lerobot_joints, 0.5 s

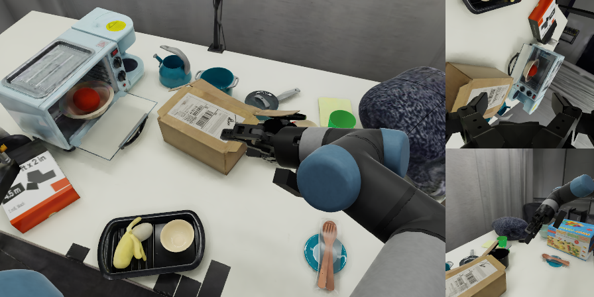R joints -206 -83 105 -85 -32 124, 551 116 269, 15 87 -48, -35 50 79, 85. Camera 164 -2 777, 57 22 -79, 36 -93 0
{"j1.pos": -205.6, "j2.pos": -83.2, "j3.pos": 104.6, "j4.pos": -85.2, "j5.pos": -32.2, "j6.pos": 124.3, "grip.pos": 100}

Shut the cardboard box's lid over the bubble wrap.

{"j1.pos": -205.6, "j2.pos": -83.6, "j3.pos": 104.9, "j4.pos": -85.2, "j5.pos": -32.1, "j6.pos": 124.1, "grip.pos": 100}
